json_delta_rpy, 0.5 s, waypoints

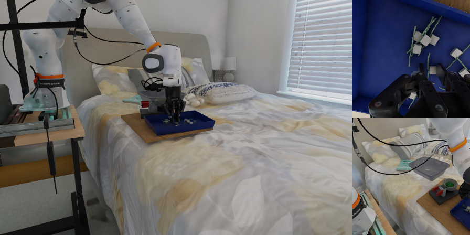R 540 -317 52, 3 -4 -100, 96 29 2, 28. Camera 164 -1309 344, 35 90 -25, 93 -36 0

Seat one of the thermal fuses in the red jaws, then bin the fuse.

{"arm": {"position": {"x": 6.7, "y": -4.9, "z": -6.4}, "rotation": {"roll": 0.2, "pitch": -0.1, "yaw": 0.2}}}
